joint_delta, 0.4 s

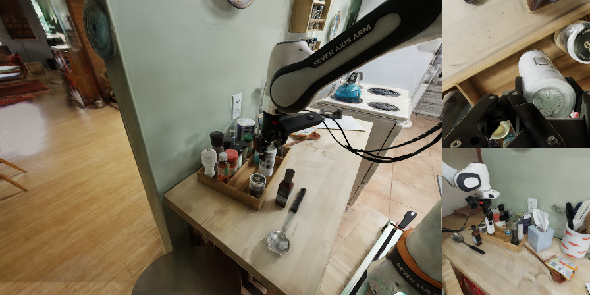R joints -2 -14 8 -147 4 135 10, 432 44 144, 0 0 -100, 14 99 0, 51. Camera 105 481 533, 67 -48 -57, -58 -81 0

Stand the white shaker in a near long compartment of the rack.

R500518501496496521501460
